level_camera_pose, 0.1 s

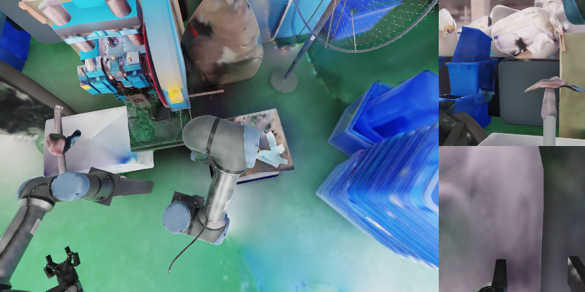R 72 1250 213, 0 100 0, -23 0 97, 44. L -785 1055 -300, -40 -15 90, 91 0 41, 87. Camera 1118, 0 98 20, 100 0 0
R518813303500600500477500597044 L304764175460485590591500541087

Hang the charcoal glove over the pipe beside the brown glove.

R518813304500600500477500597045
